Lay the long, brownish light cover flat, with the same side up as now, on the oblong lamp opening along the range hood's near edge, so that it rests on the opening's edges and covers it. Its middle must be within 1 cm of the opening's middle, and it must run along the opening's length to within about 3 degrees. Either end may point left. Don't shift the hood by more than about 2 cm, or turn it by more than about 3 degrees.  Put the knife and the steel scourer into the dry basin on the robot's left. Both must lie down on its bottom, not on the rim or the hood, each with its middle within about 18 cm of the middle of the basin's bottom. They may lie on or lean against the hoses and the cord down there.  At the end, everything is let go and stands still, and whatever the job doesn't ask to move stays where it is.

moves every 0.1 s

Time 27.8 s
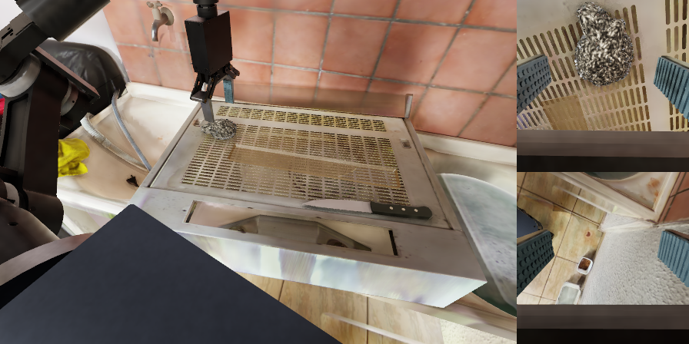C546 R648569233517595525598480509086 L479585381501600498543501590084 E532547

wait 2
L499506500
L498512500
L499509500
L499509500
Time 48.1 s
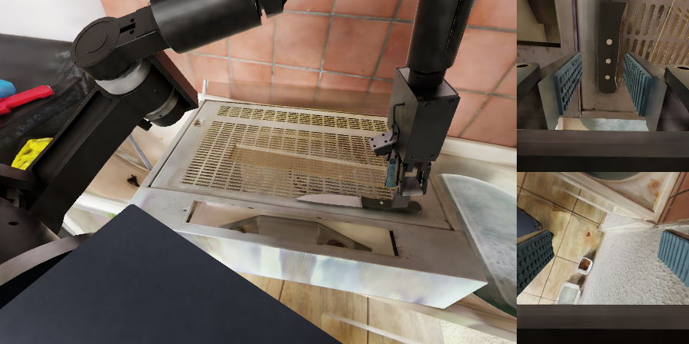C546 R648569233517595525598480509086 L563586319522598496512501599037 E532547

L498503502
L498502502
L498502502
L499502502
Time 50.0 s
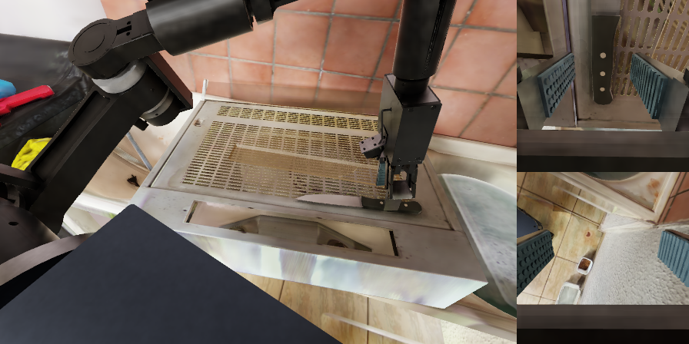C546 R648569233517595525598480509086 L561589321522598496512501599049 E532547

L500505501500500500495
L499505501500500500495
L499505500
L499504500
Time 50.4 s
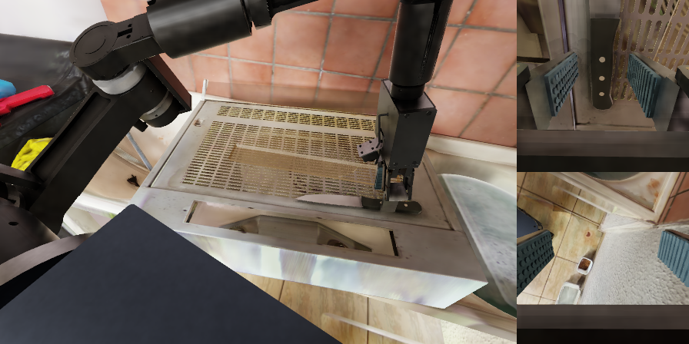C546 R648569233517595525598480509086 L561591321522598496512501599044 E532547

L499503500
L500503500
L501503500
L501503500
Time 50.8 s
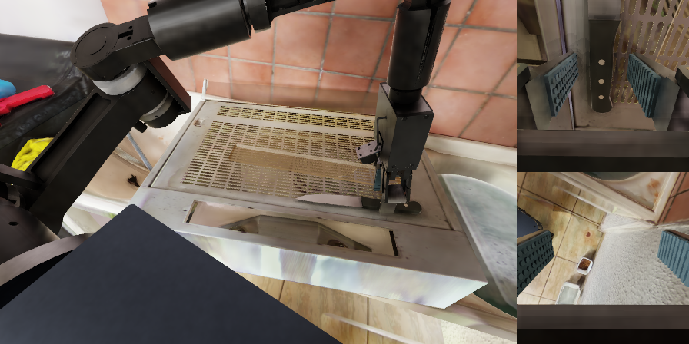C546 R648569233517595525598480509086 L561592321522598496512502599044 E532547

L500503500
L500502500
L500502499
L501502499
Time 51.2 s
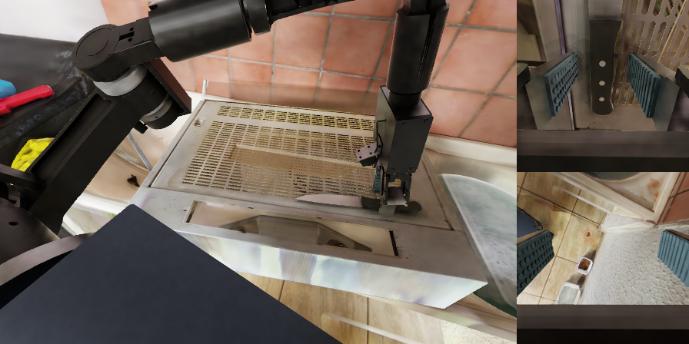C546 R648569233517595525598480509086 L561593321522598496512501599044 E532547

L501502500
hold
L500502500
L501502500
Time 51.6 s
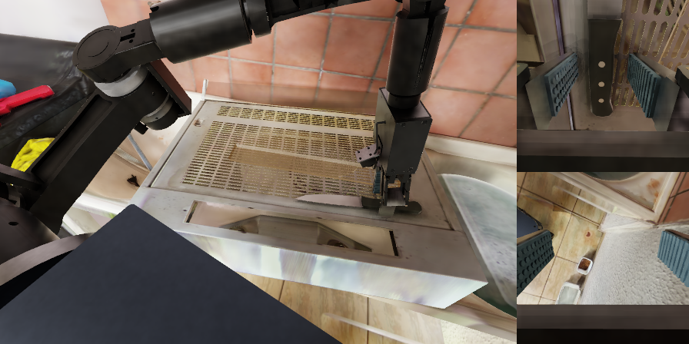C546 R648569233517595525598480509086 L561594321522598496512501599044 E532547

L501502500
L500502500
L500503500
hold
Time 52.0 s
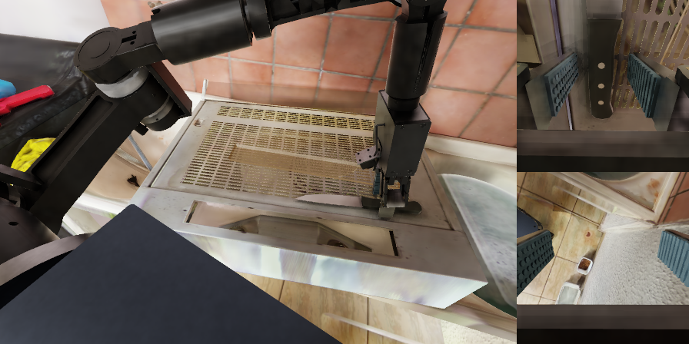C546 R648569233517595525598480509086 L562595321522598496512502599044 E532547

hold
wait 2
L500500499500500501495
L500499500500500500495
L500500500500500500490
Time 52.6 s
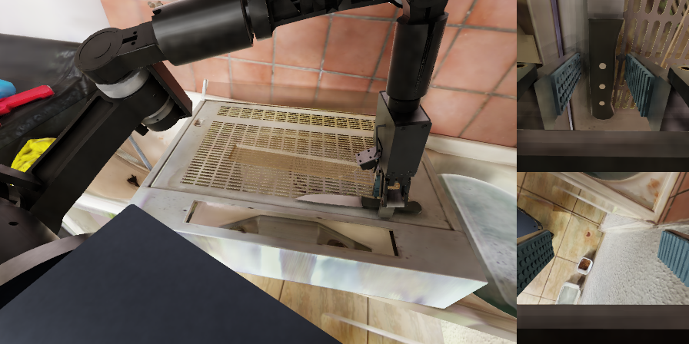C546 R648569233517595525598480509086 L562595321521598496512502599039 E532547

L500500500500500500490
L500500499500500500490
L500500500500500500490
L500500500500500500490
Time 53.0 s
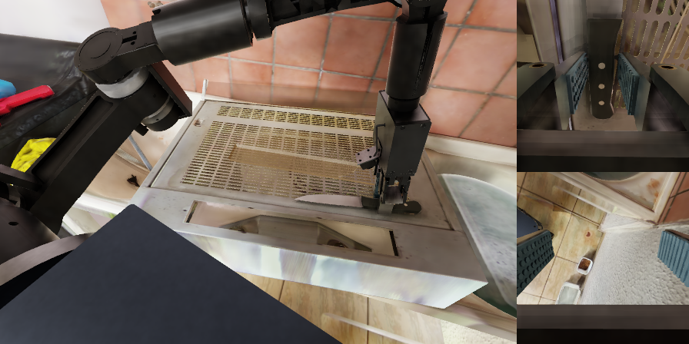C546 R648569233517595525598480509086 L562595321522598496512502599027 E532547

L500500500500500500490
L500499500500500500495
L500500500500500500495
L500499500500500500495
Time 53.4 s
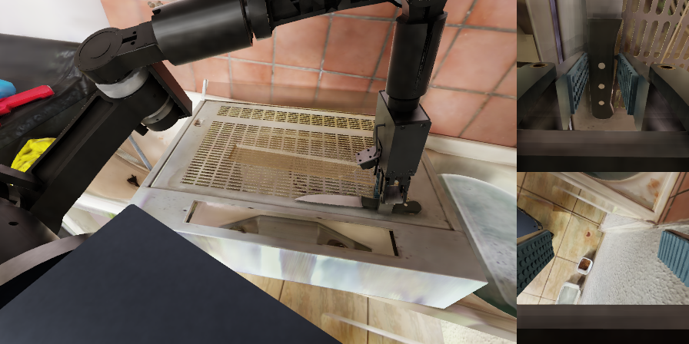C546 R648569233517595525598480509086 L562595321521598496512502599026 E532547

L500497500500500500505
L500494500
L500492500
L500490500
L500488500
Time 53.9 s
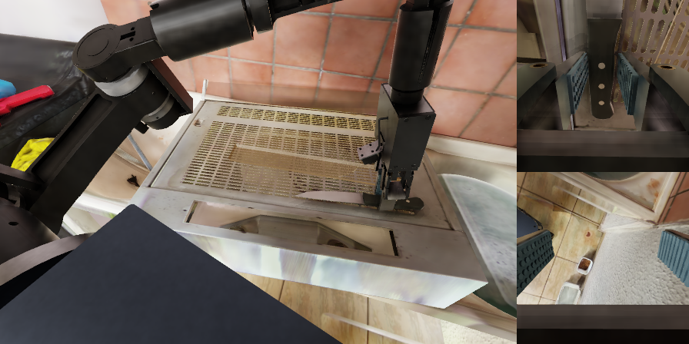C546 R648569233517595525598480509086 L562591321521598496511502599026 E532547

L500487500
L500488499
L500488500
L500488500
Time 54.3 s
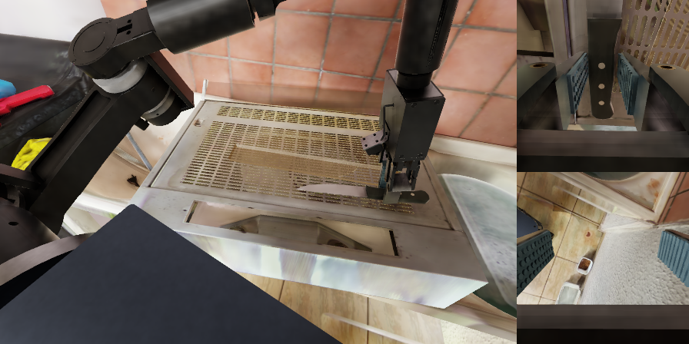C546 R648569233517595525598480509086 L561586321521598496511502599026 E532547

L500493500
L500498500
L500499500
hold
L499499503
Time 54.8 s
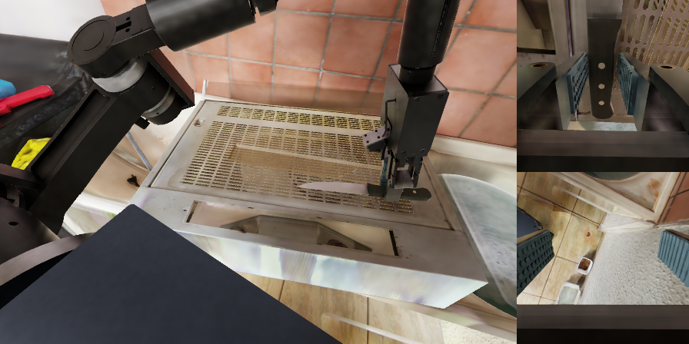C546 R648569233517595525598480509086 L561585321521598496512502599026 E532547

L496496514501501500500
L490492530503502499500
L484489545504502498500
L477486557505502498500
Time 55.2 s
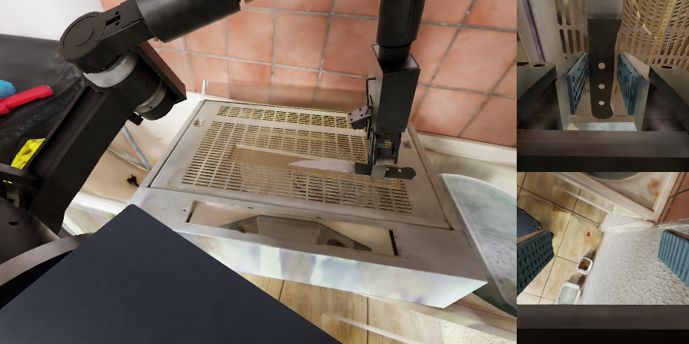C546 R648569233517595525598480509086 L557582335523597499515497599026 E532547

L468485567506502498500
L459485574506503498500
L450485579507503499500
L440487581508502499500
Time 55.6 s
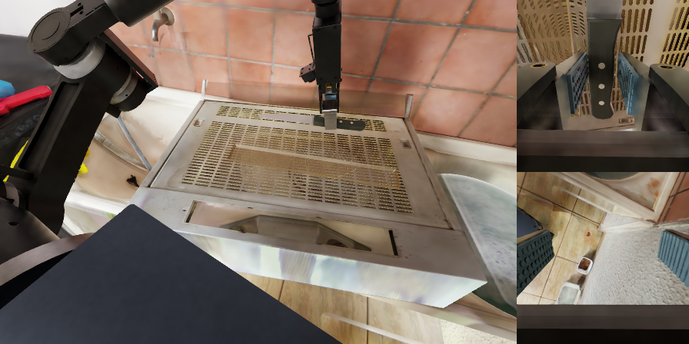C546 R648569233517595525598480509086 L538576367525596508521486597026 E532547

L431489580508503500500
L422493577507503501500
L414497571506502502500
L408501564506502503500
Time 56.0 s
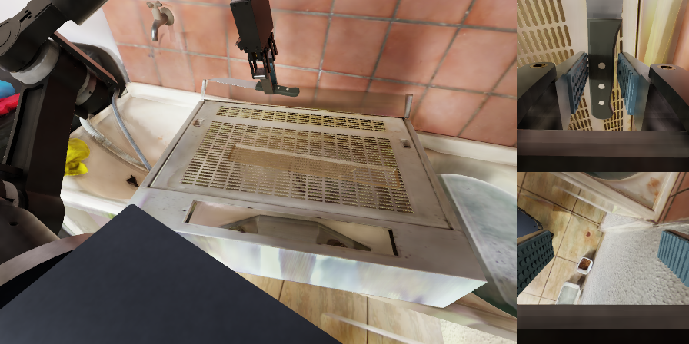C546 R648569233517595525598480509086 L505573398523596517528476593026 E532547

L405505555505502503500
L403509545504502504500
L404513535503502504500
L408516526503502504500
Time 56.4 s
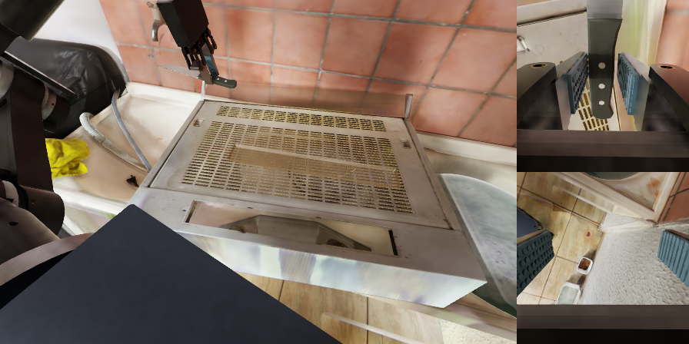C546 R648569233517595525598480509086 L465578416519596522535472590026 E532547

L413517518502501504500
L421518510500501504500
L431518505500501504500
L442517501500501503500
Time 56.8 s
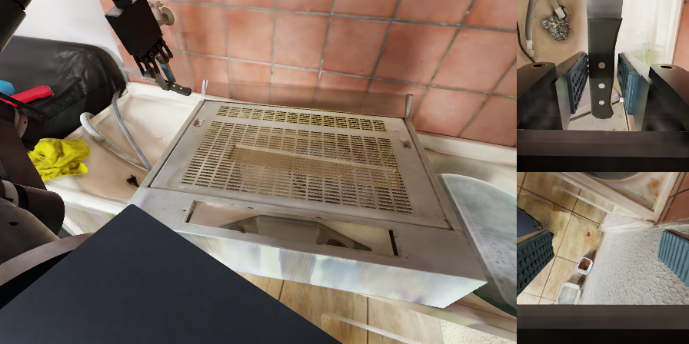C546 R648569233517595525598480509086 L434585421513596523539473588026 E532547

L453514498499501502500
L466510497
L481506498500500501500
L493502499
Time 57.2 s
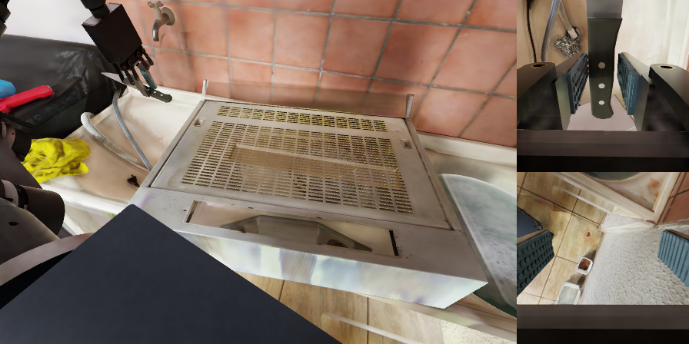C546 R648569233517595525598480509086 L421589420512597522540475588026 E532547

hold
hold
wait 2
L501506502
L504520508
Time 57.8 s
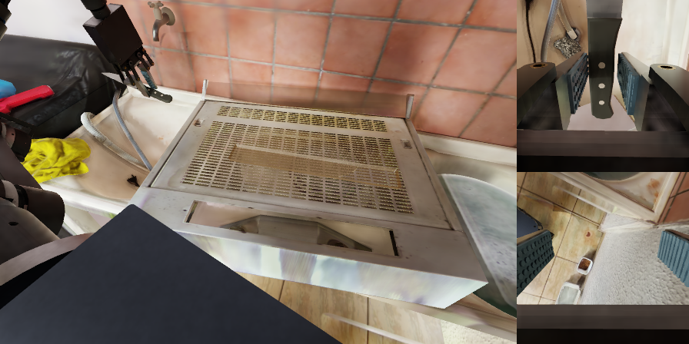C546 R648569233517595525598480509086 L422591421511597523541474588026 E532547

L508540514
L510558517500501500500
L510572516
L507581512
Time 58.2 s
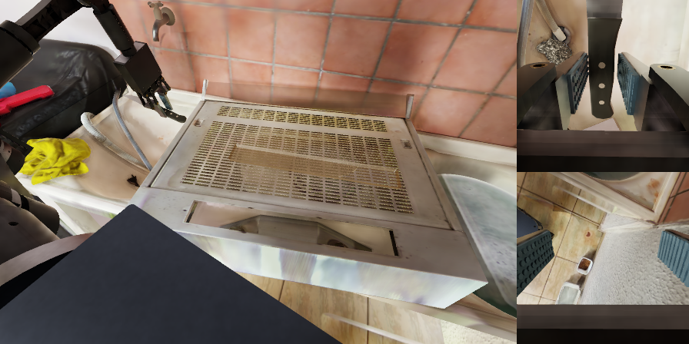C546 R648569233517595525598480509086 L426616428512597523542474587026 E532547

L503585506
L499583499
L496576494
L494565491
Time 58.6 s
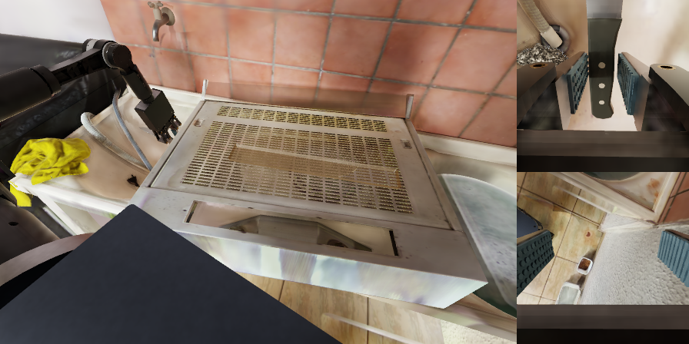C546 R648569233517595525598480509086 L426649428512597523542474587026 E532547

L494549491
L495529493
L498511497
L499502499
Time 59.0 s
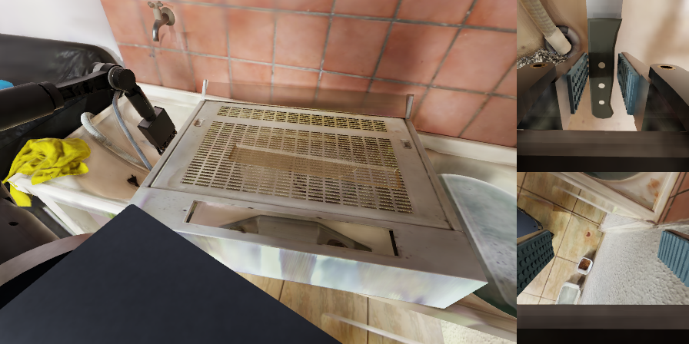C546 R648569233517595525598480509086 L425660426512597523542475587026 E532547

hold
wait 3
L501506500
L500511500
L500513500
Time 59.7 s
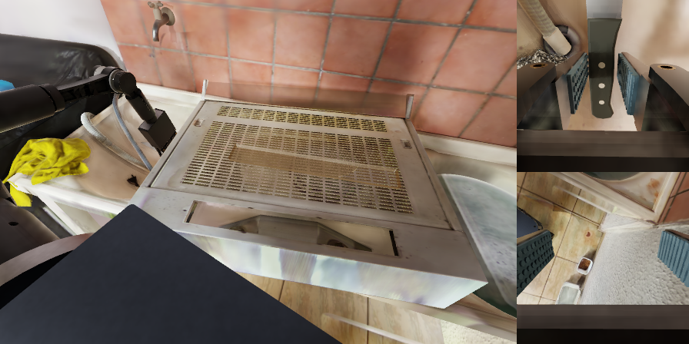C546 R648569233517595525598480509086 L425663426512597523542474587026 E532547

L500512500
L500508500
L500505500
L500506500
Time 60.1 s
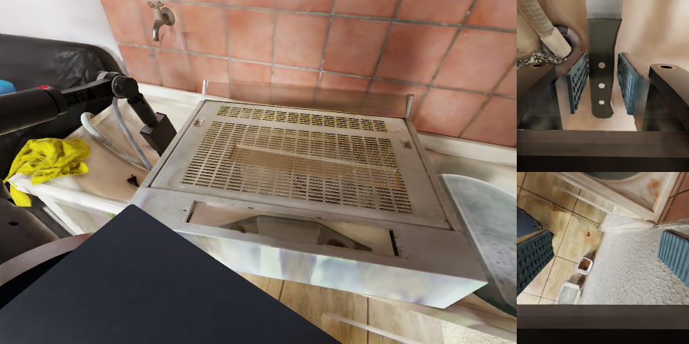C546 R648569233517595525598480509086 L425666426512597523542474587026 E532547

L500506500
L500505500
L500503500500499500516
L500501500500499500516
